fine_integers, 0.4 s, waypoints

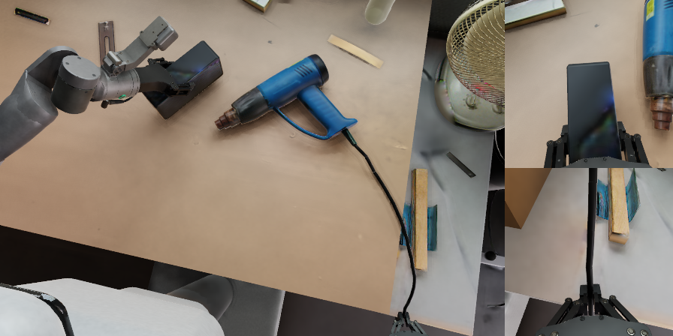R 91 -506 -135, 80 12 -58, 22 -97 9, 7. L 499 99 97, 51 -39 -77, -61 -79 0, 57. Camera 182 -166 857, 19 9 -98, 21 -98 -5
9093,-50575,-13548,-27561,-3707,-14229,676,49896,9869,9716,26168,-8898,9509,5673

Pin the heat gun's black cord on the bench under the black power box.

9143,-50520,-7250,-27719,-6811,-10837,0,45250,7492,15134,25595,-9615,9584,1584
